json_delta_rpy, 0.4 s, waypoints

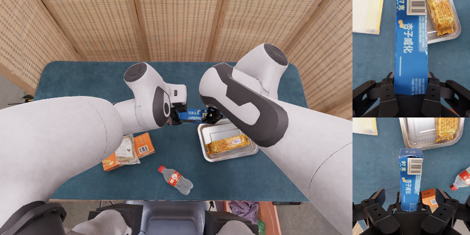R 453 -86 225, -3 37 -93, -100 -7 0, 85. L 449 4 147, 2 -36 -93, -100 -5 0, 41. Camera 163 -7 873, 36 3 -93, 8 -100 0

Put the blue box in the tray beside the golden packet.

{"right": {"position": {"x": -1.0, "y": -0.1, "z": -2.0}, "rotation": {"roll": 0.1, "pitch": 0.0, "yaw": 0.1}}, "left": {"position": {"x": -0.5, "y": -1.9, "z": 6.0}, "rotation": {"roll": -0.9, "pitch": -0.1, "yaw": 1.5}, "grip": 0.02}}
